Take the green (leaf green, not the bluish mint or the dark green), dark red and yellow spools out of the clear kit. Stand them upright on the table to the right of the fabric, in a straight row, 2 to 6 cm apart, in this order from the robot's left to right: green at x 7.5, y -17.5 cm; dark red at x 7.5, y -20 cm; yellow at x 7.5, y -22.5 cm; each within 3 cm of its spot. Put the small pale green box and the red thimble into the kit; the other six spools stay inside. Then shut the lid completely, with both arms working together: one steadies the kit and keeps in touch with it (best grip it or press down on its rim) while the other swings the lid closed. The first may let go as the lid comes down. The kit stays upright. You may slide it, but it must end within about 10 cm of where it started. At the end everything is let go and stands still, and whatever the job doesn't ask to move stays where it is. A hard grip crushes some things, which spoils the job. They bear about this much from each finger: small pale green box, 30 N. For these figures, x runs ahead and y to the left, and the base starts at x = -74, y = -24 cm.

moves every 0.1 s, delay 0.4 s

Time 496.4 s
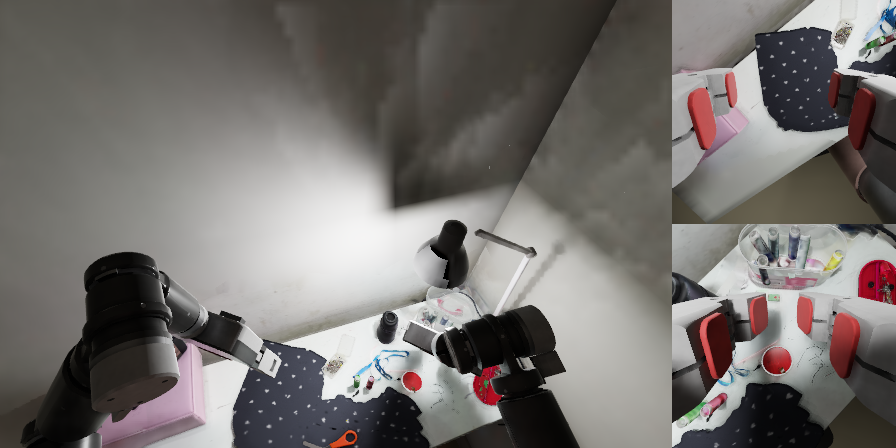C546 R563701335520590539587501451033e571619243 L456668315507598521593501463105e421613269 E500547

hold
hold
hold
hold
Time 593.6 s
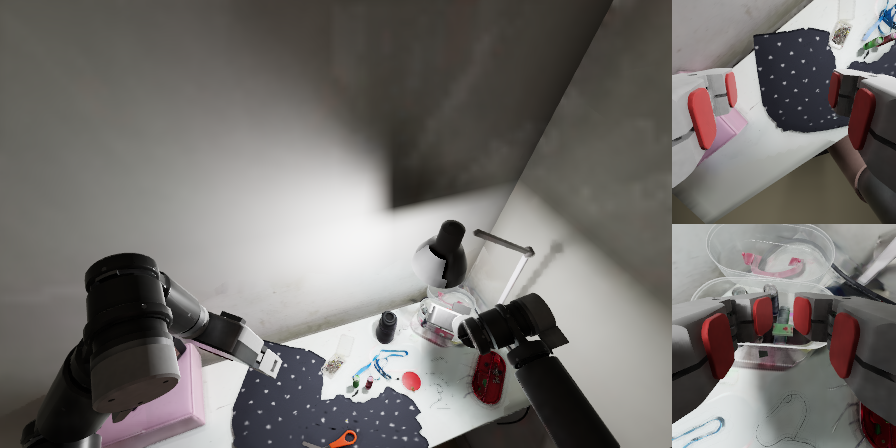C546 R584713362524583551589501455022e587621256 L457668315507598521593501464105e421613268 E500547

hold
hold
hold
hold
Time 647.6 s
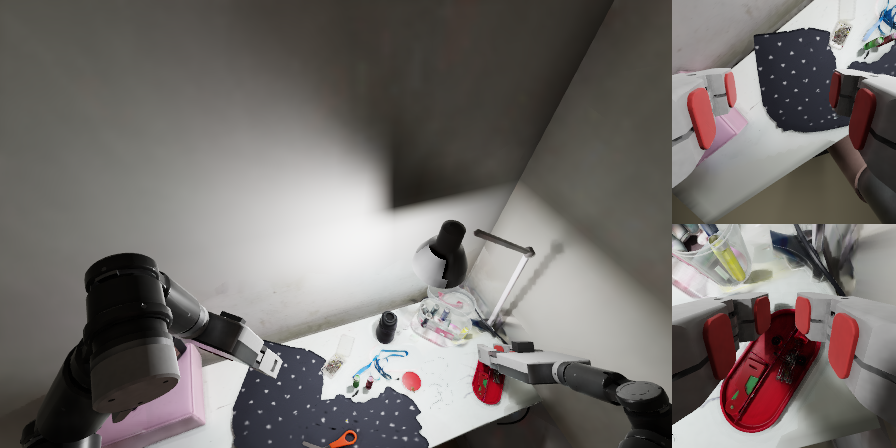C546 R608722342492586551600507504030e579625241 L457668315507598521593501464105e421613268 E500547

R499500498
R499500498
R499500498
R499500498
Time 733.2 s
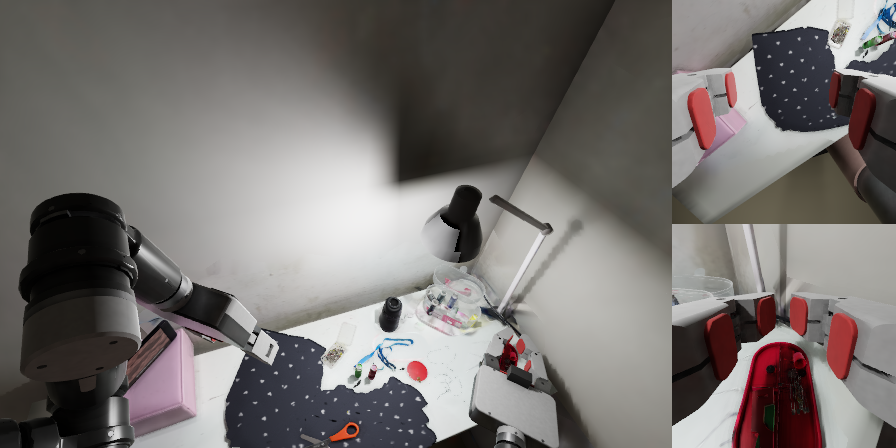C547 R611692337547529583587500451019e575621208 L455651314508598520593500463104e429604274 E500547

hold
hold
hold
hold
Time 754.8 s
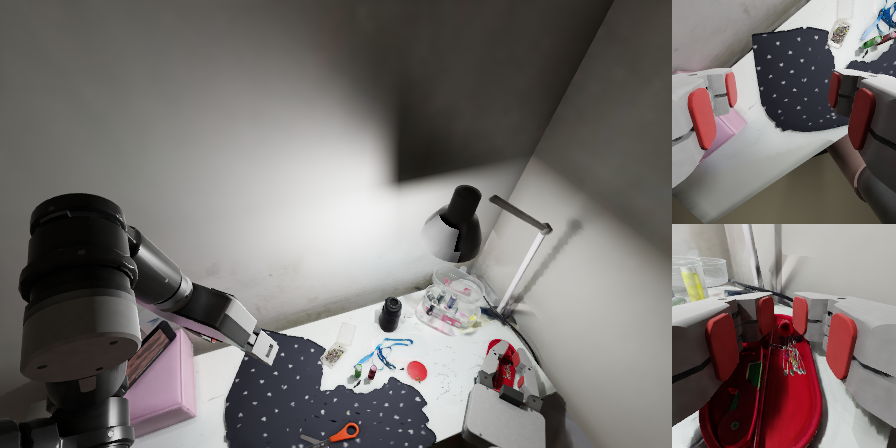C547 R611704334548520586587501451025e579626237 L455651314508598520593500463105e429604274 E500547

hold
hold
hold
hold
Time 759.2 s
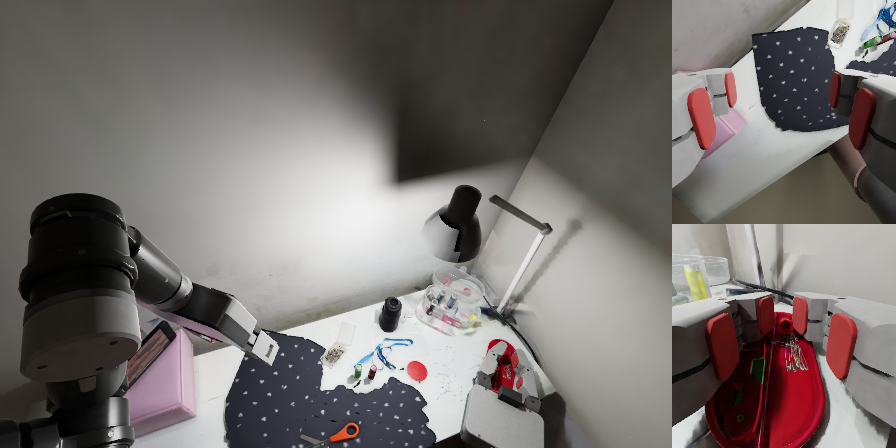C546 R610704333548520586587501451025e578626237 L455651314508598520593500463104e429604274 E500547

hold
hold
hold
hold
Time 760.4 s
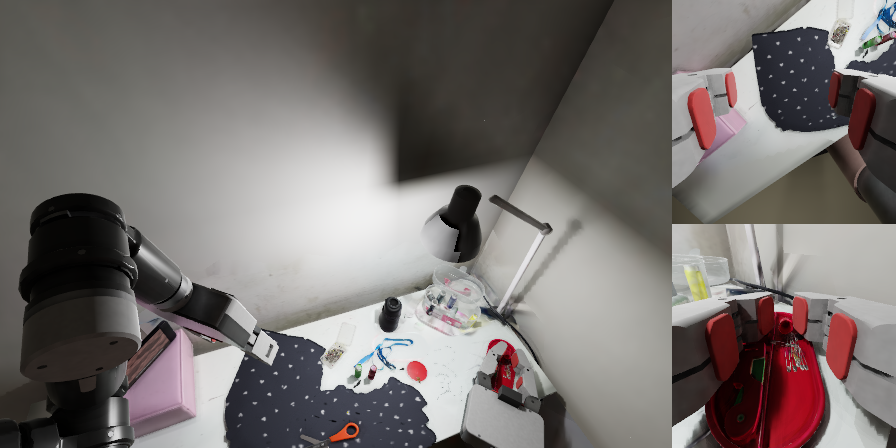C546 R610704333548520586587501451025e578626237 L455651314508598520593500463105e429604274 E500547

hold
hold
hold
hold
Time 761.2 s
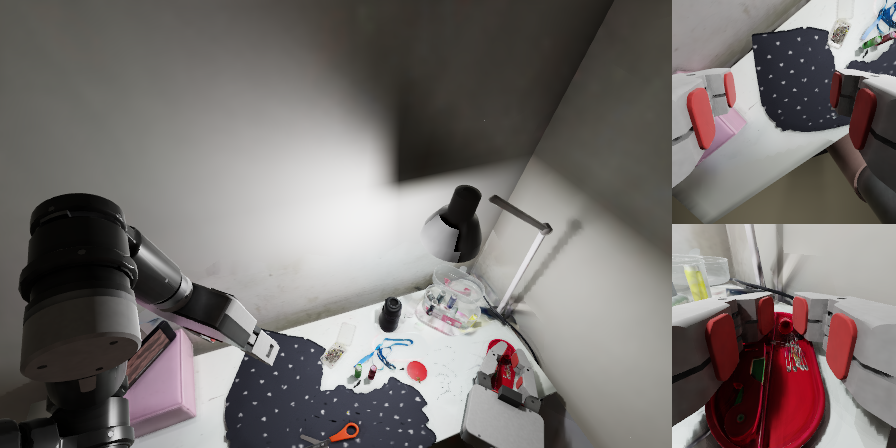C546 R610704333548520586587501451025e578626237 L455651314508598520593500463105e429604274 E500547

hold
hold
hold
hold
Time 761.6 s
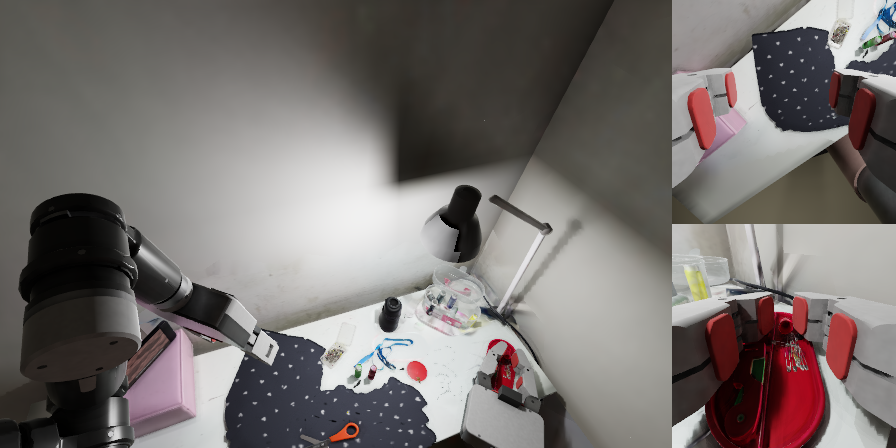C546 R610704333548520586587501451025e578626237 L455651314508598520593500463104e429604274 E500547

hold
hold
hold
hold
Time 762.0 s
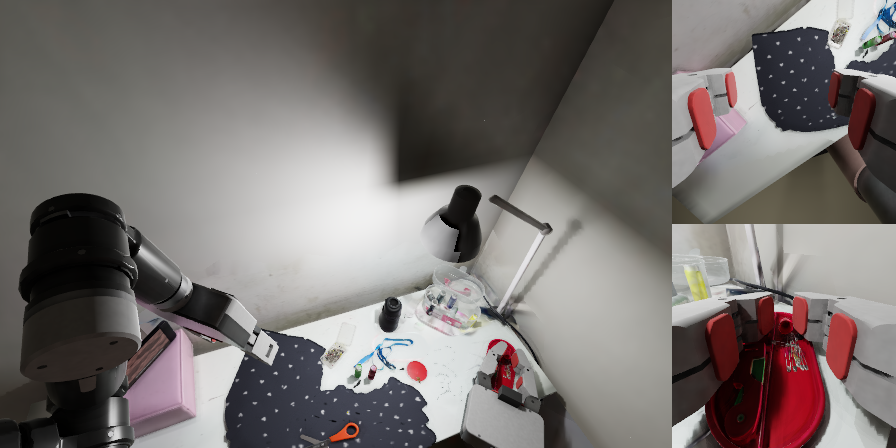C546 R610704333548520586587501451025e578626237 L455651314508598520593500463105e429604274 E500547

hold
hold
hold
hold
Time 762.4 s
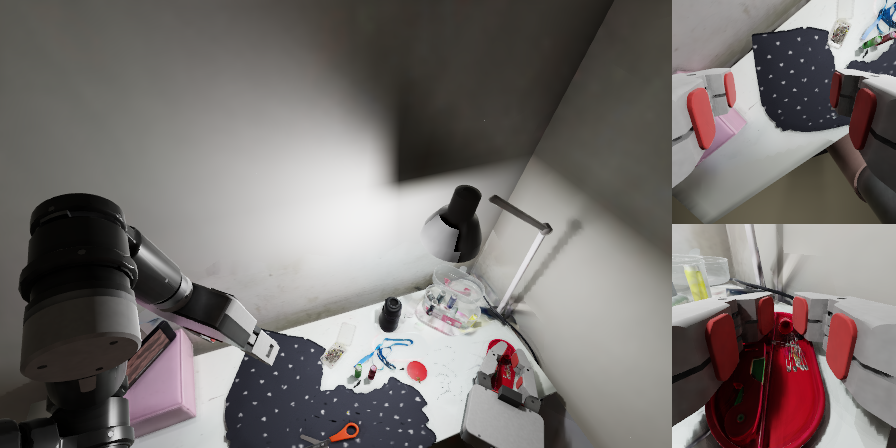C546 R610704333548520586587501451025e578626237 L455651314508598520593500463105e429604274 E500547

hold
hold
hold
hold
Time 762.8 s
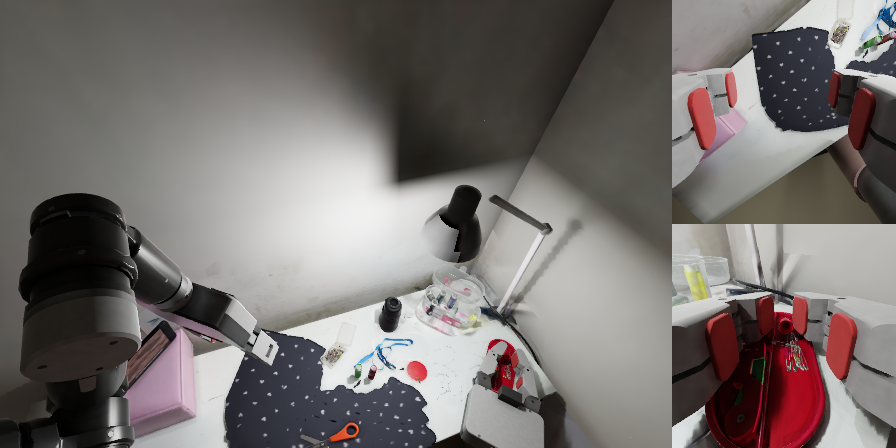C546 R610704333548520586587501451025e578626237 L455651314508598520593500463105e429604274 E500547

hold
hold
hold
hold
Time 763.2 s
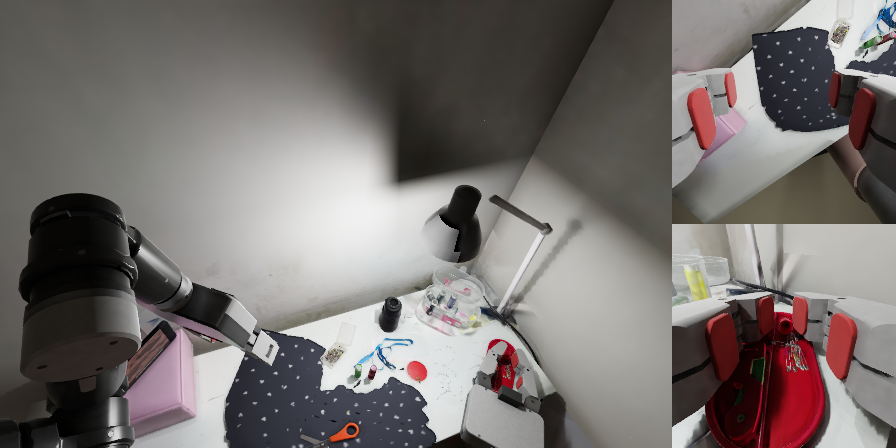C546 R610704333548520586587501451025e578626237 L455651314508598520593500463105e429604274 E500547

hold
hold
hold
R501500500
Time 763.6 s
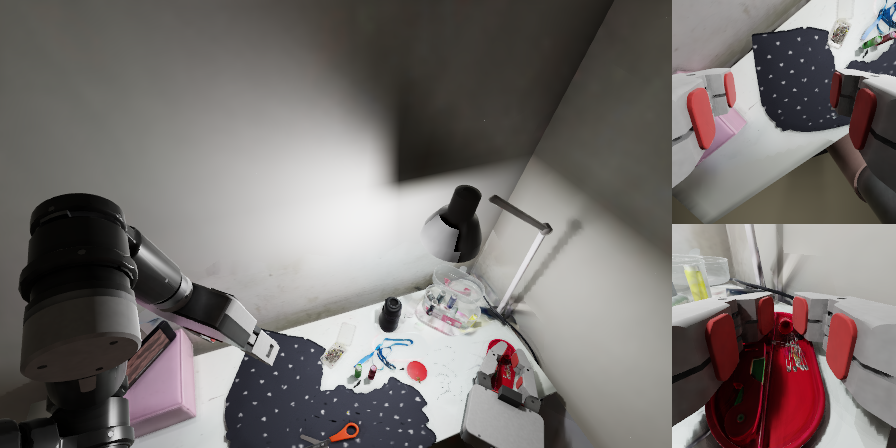C546 R610704333548520586587501451025e578626237 L455651314508598520593500463105e429604274 E500547

R501500499
R501500499
hold
hold
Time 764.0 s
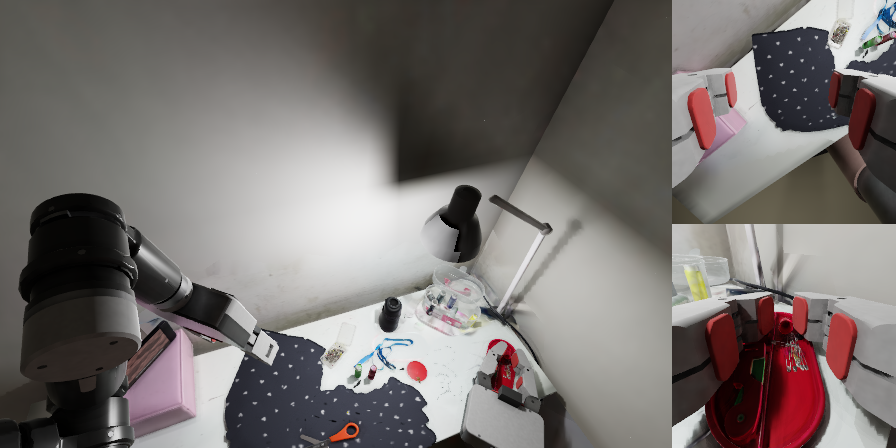C546 R610704333548520586587501451025e578626237 L455651314508598520593500463104e429604274 E500547

hold
hold
hold
hold
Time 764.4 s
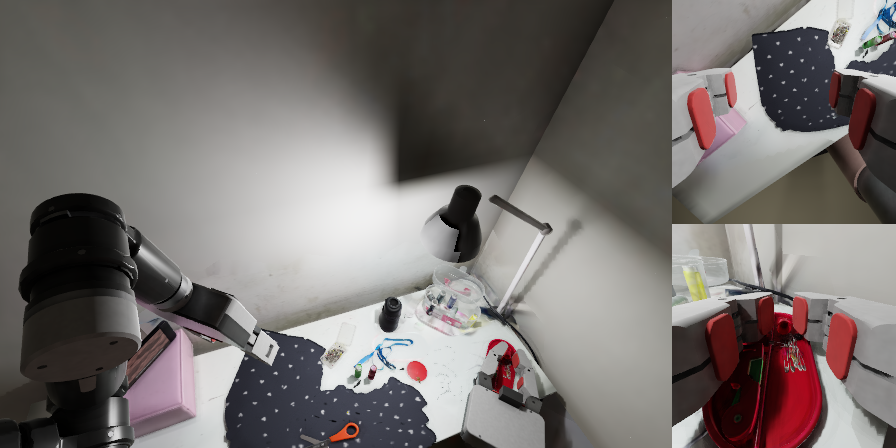C546 R611704333548520586587501451025e578626237 L455651314508598520593500463105e429604274 E500547

hold
hold
hold
hold
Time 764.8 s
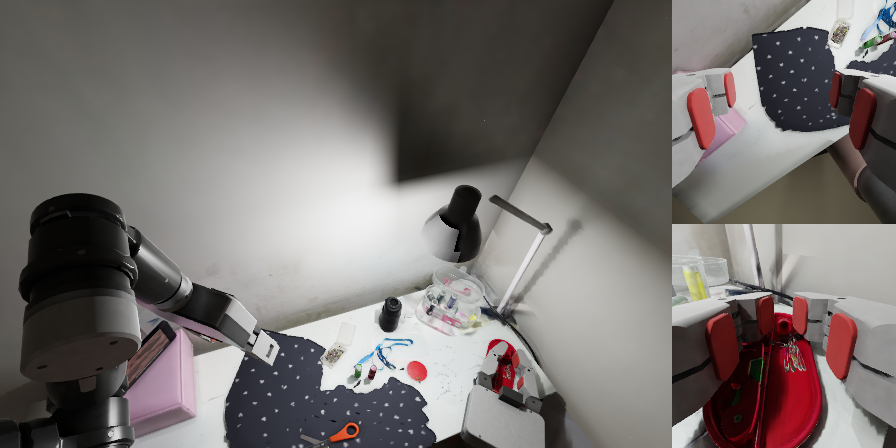C546 R611704333548520586587501451025e578626237 L455651314508598520593500463105e429604274 E500547

hold
hold
hold
hold
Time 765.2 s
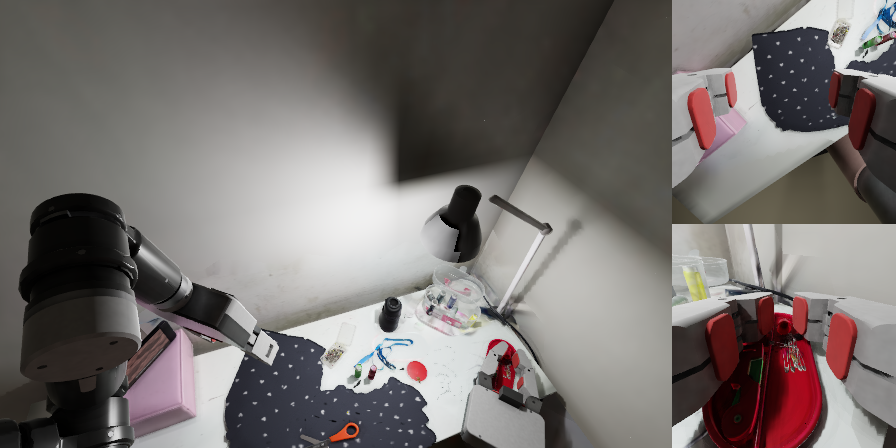C546 R611704333548520586587501451025e578626237 L455651314508598520593500463104e429604274 E500547

R500501500500500500495
R500501500500500500495
hold
hold
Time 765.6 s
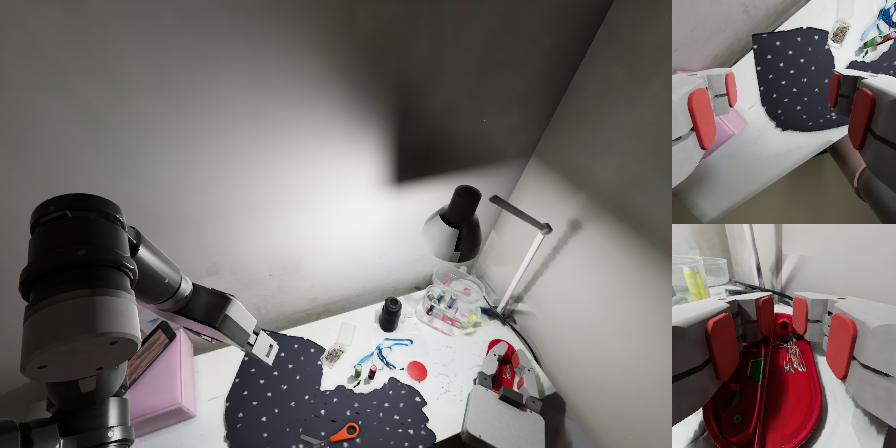C546 R611704333548520586587501451025e578626237 L455651314508598520593500463105e429604274 E500547

hold
hold
hold
hold
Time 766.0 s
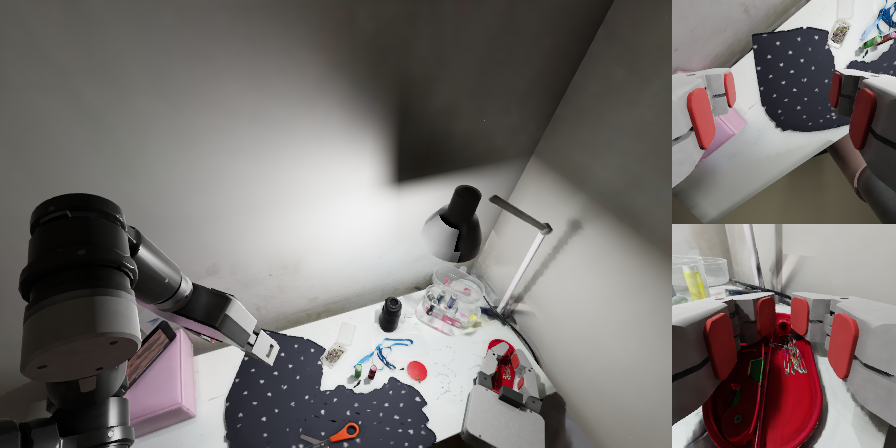C546 R611704333548520586587501451019e578626237 L455651314508598520593500463105e429604274 E500547

hold
hold
hold
hold
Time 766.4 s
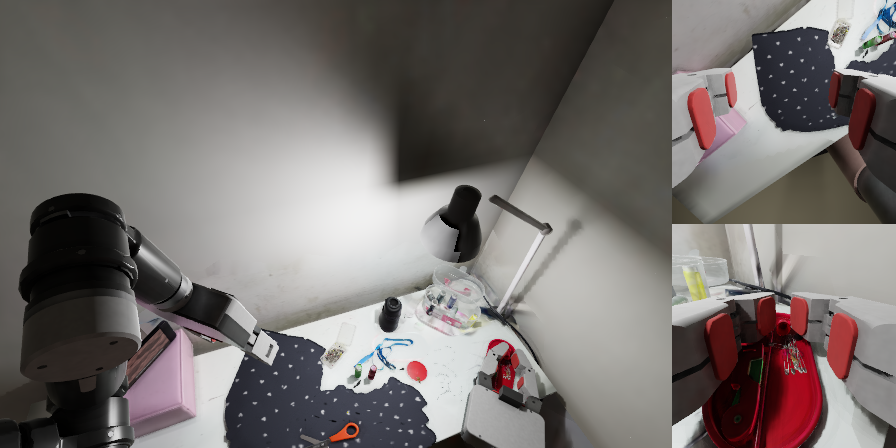C546 R611704333548520586587501451019e578626237 L455651314508598520593500463104e429604274 E500547

hold
hold
hold
hold
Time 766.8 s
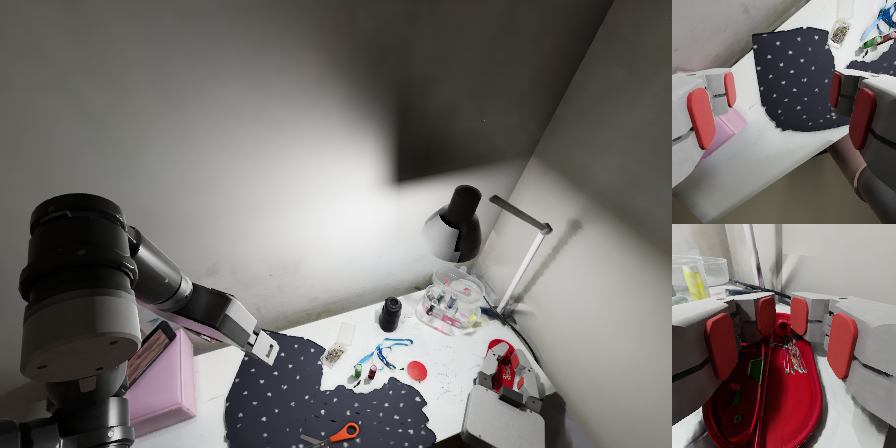C546 R611704333548520586587501451019e578626237 L455651314508598520593500463106e429604274 E500547

hold
hold
hold
hold
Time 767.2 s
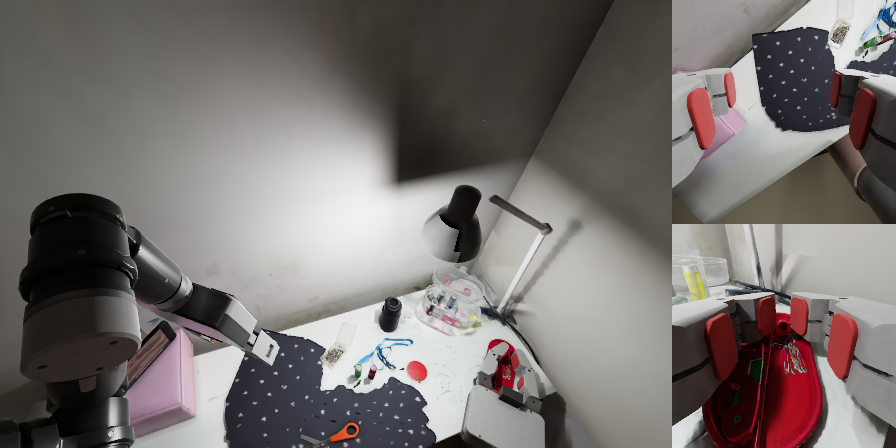C546 R611704333548520586587501451019e578626237 L455651314508598520593500463105e429604274 E500547

hold
hold
hold
hold
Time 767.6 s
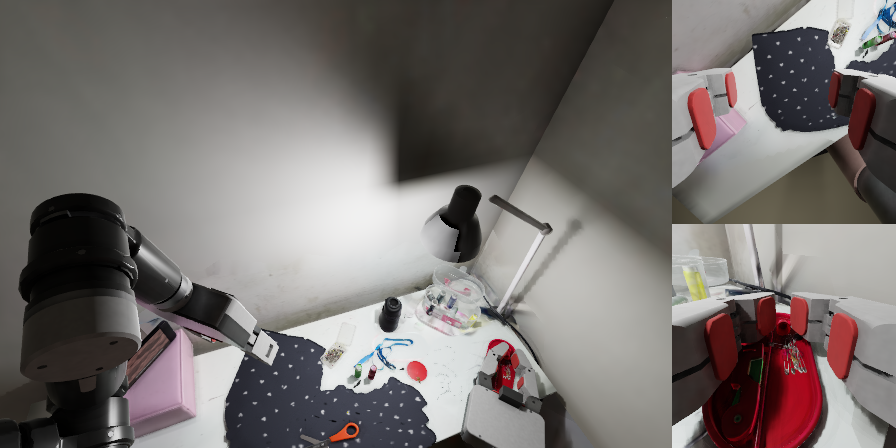C546 R611704333548520586587501451019e578626237 L455651314508598520593500463104e429604274 E500547

hold
hold
hold
hold
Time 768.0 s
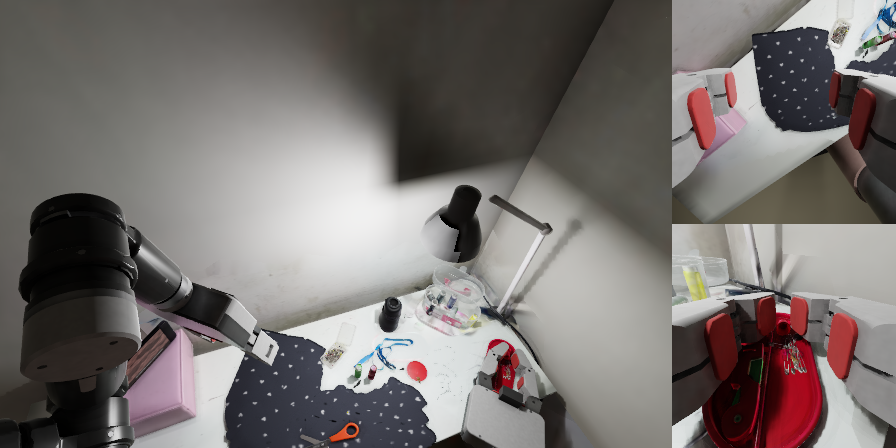C546 R611704333548520586587501451019e578626237 L455651314508598520593500463105e429604274 E500547

hold
hold
hold
hold
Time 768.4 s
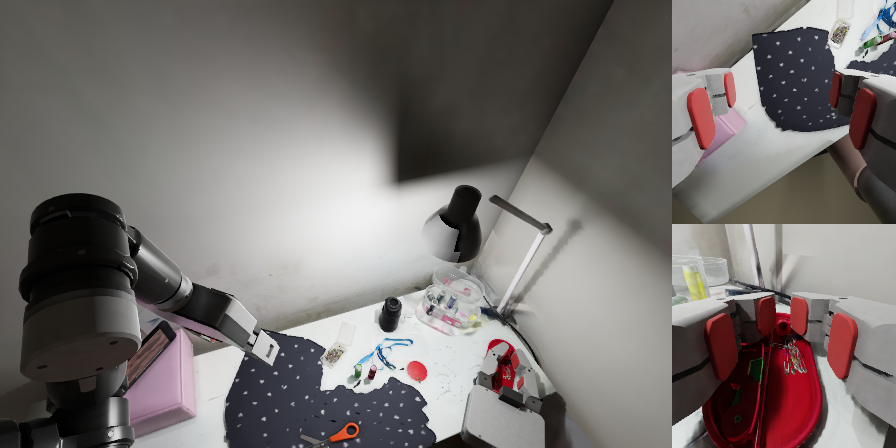C546 R611704333548520586587501451019e578626237 L455651314508598520593500463105e429604274 E500547

hold
hold
hold
hold
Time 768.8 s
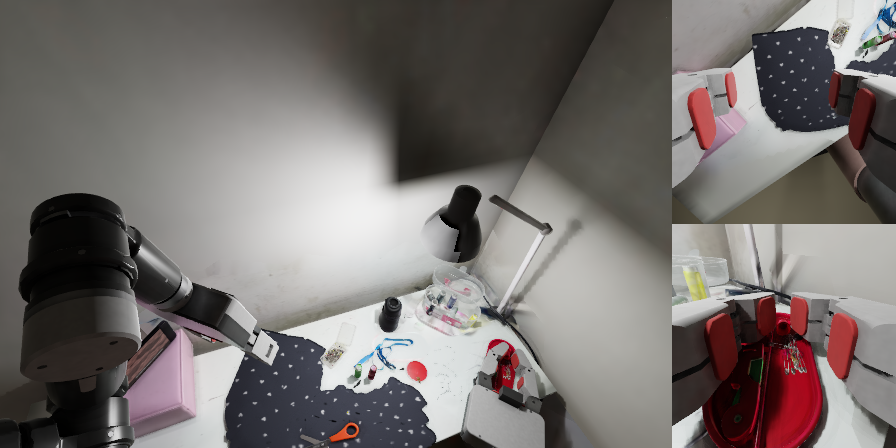C546 R611704333548520586587501451019e578626237 L455651314508598520593500463104e429604274 E500547

hold
hold
hold
hold
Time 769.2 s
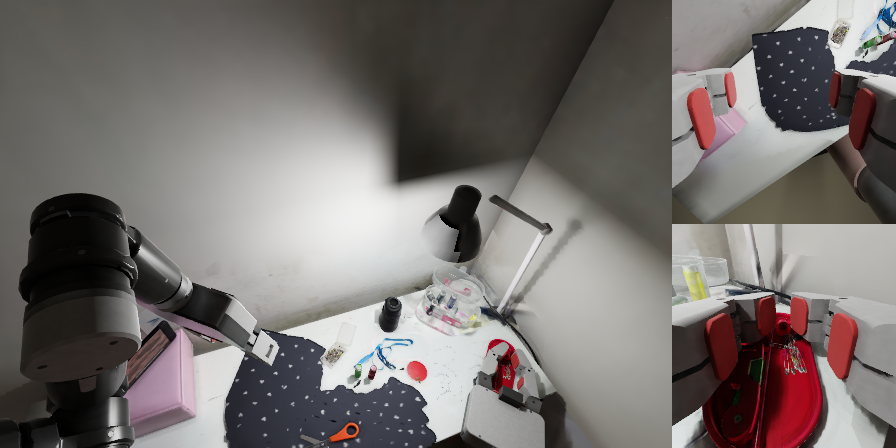C546 R611704333548520586587501451019e578626237 L455651314508598520593500463105e429604274 E500547

hold
hold
hold
hold
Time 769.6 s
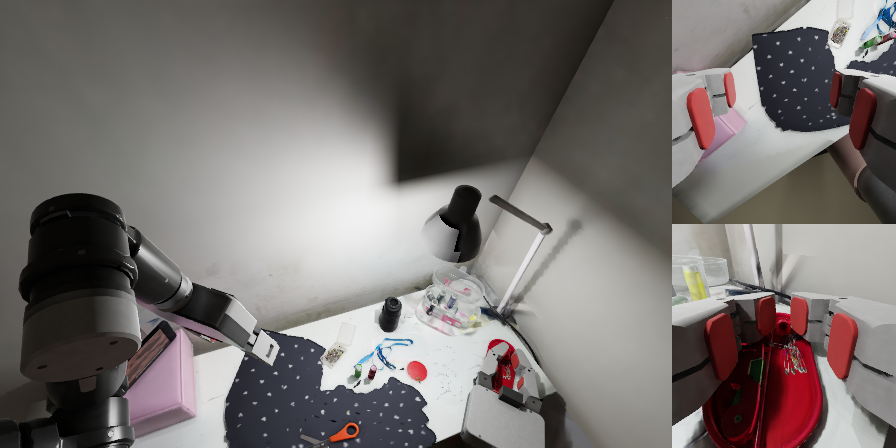C547 R611704333548520586587501451019e578626237 L455651314508598520593500463105e429604274 E500547

hold
hold
R500500501
R501499501
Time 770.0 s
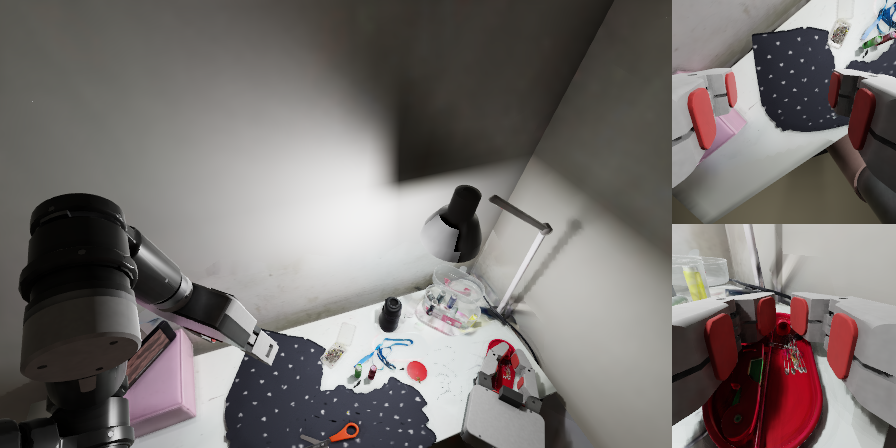C547 R611704333548520586587501451019e578626237 L455651314508598520593500463105e429604274 E500547

R501499501
R501500502
R501500502
R501500502
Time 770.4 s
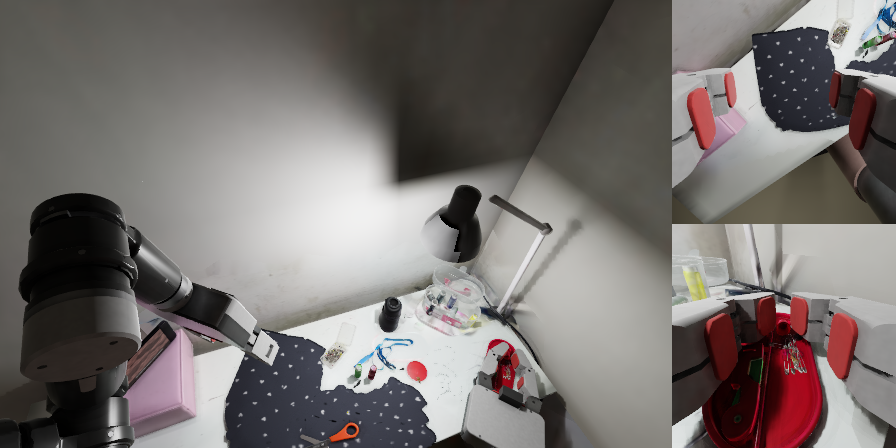C547 R611704333548520586587501451019e578626237 L455651314508598520593500463106e429604274 E500547

R501500503
R502500502
R501500501
hold
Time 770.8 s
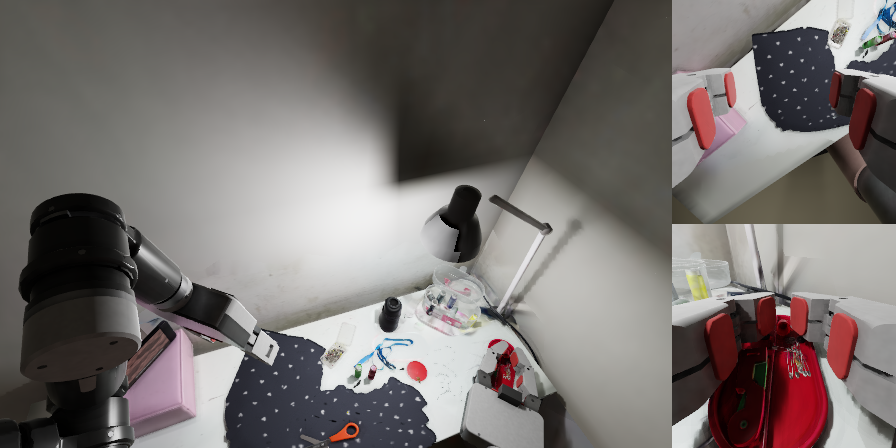C547 R610703334548519586587502451019e578626237 L455651314508598520593500463105e429604274 E500547

hold
hold
hold
hold
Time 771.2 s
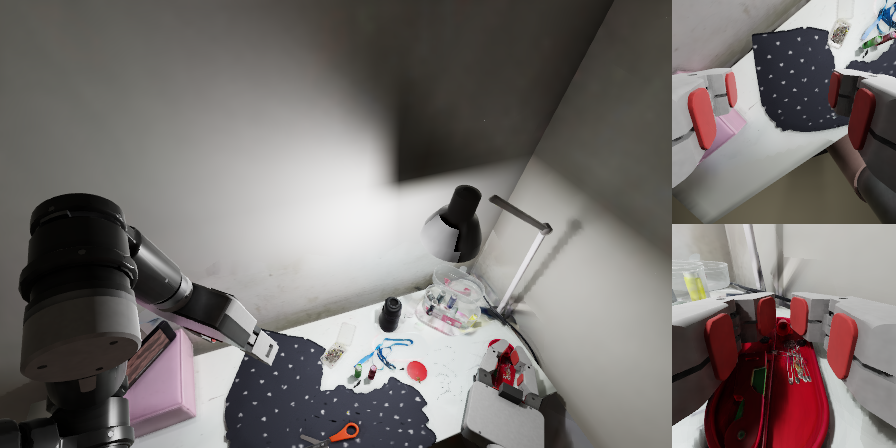C547 R611703335548519586587502451019e578626238 L455651314508598520593500463105e429604274 E500547

hold
hold
hold
hold
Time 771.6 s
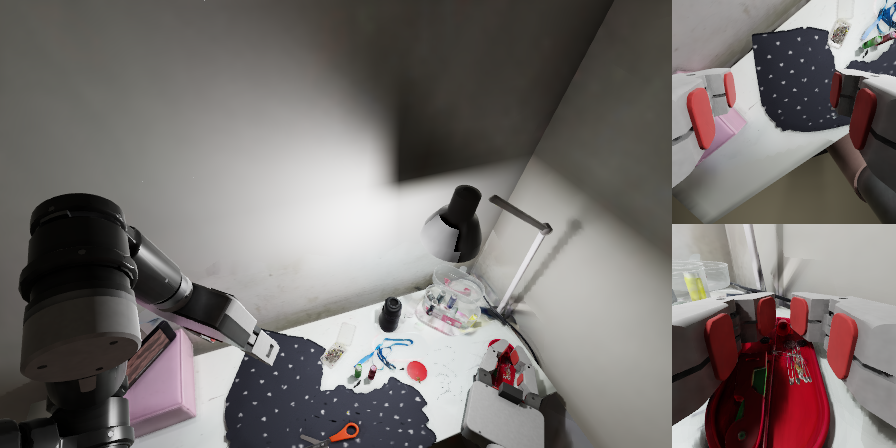C547 R611703335548519586587502451019e579626238 L455651314508598520593500463105e429604274 E500547

hold
hold
hold
hold
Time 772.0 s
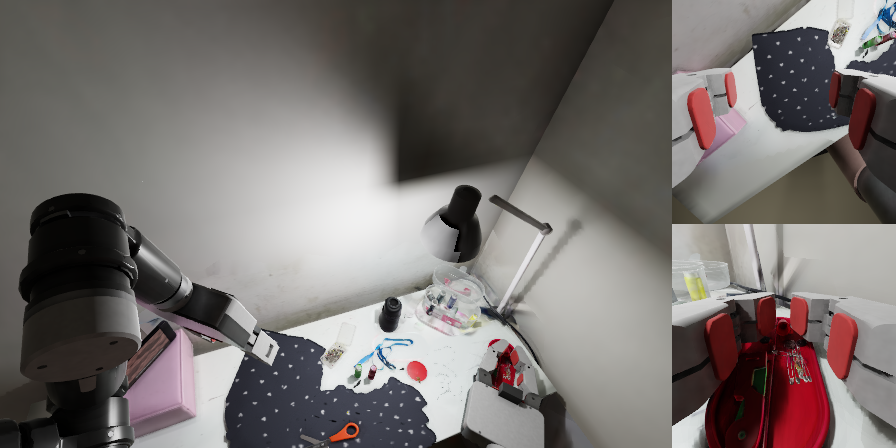C547 R611703335548519586587502451019e579626237 L455651314508598520593500463104e429604274 E500547

hold
hold
hold
hold
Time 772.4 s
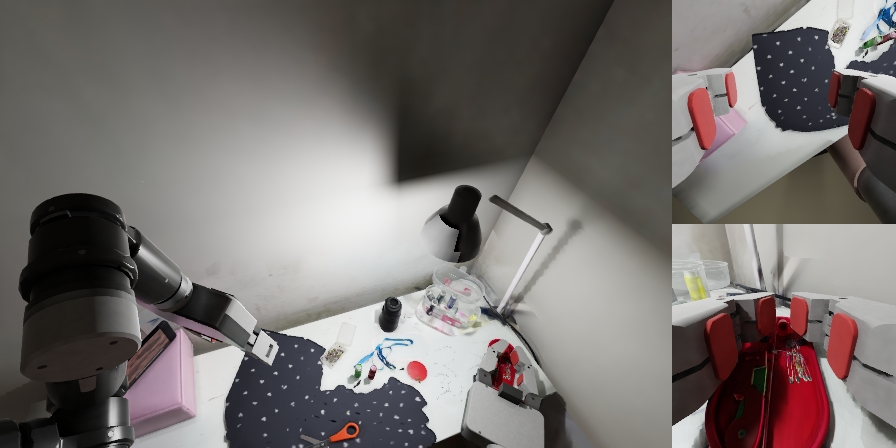C547 R611703335548519586587502451019e579626237 L455651314508598520593500463105e429604274 E500547

hold
hold
hold
hold
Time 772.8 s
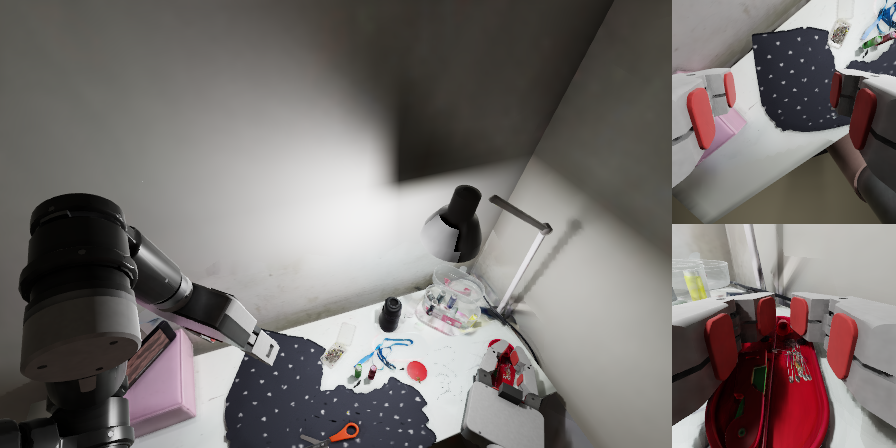C547 R611703335548519586587502451019e579626237 L455651314508598520593500463105e429604274 E500547

hold
hold
hold
hold
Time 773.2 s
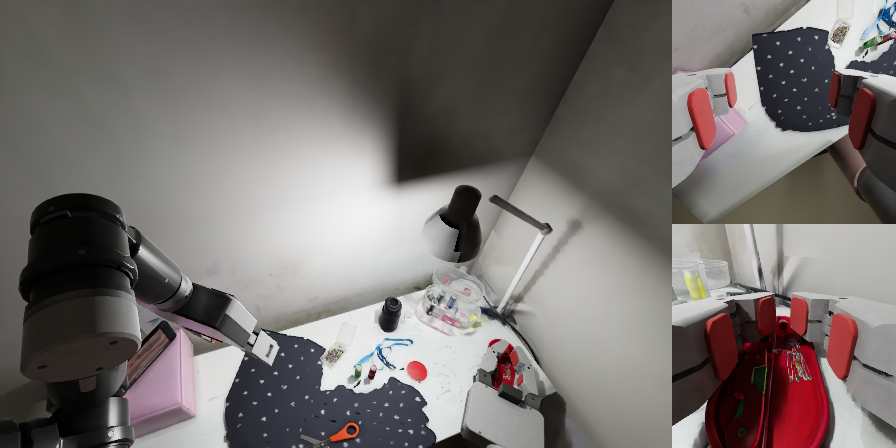C547 R611703335548519586587502451019e579626237 L455651314508598520593500463104e429604274 E500547

hold
hold
hold
hold
